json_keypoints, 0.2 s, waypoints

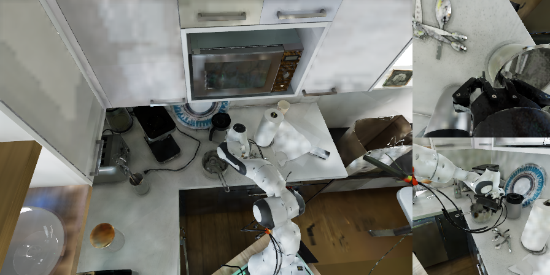R 662 -171 77, 12 13 -99, -19 98 10, 40. Camera 115 309 1439, 45 -28 -85, -53 -85 0
{"arm": {"points": [648.6, -185.9, 195.0, 668.2, -200.1, 73.6, 656.7, -141.2, 79.9]}}

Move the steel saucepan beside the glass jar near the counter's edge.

{"arm": {"points": [643.8, -184.2, 185.6, 662.9, -199.2, 64.2, 651.7, -139.7, 70.3]}}
